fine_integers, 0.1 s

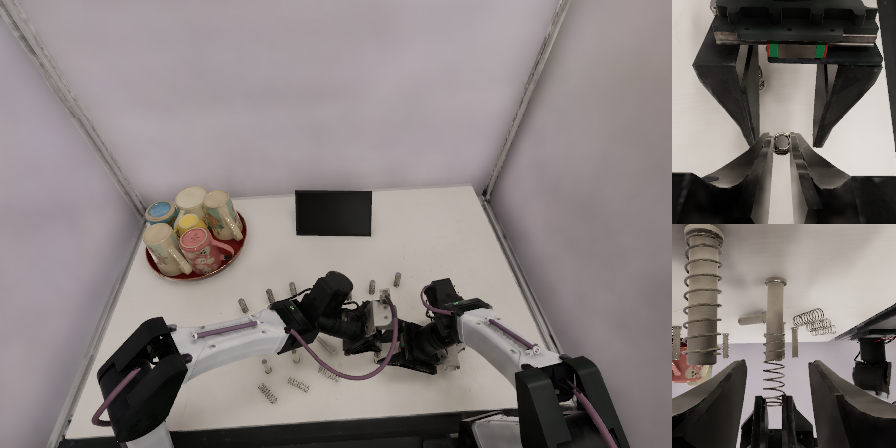R 203 -148 65, 4 57 -82, -100 9 1, 46. L 207 -133 100, -6 -83 -55, -100 7 2, 15. Camera -105 -46 859, 66 -1 -75, -5 -100 -3
20290,-14821,6514,-17807,19449,5729,4632,20726,-13346,9962,15637,-16583,8261,1456

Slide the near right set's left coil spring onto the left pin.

20614,-15780,9112,-17734,19088,5675,4574,20325,-13333,8320,15728,-16640,7897,1307
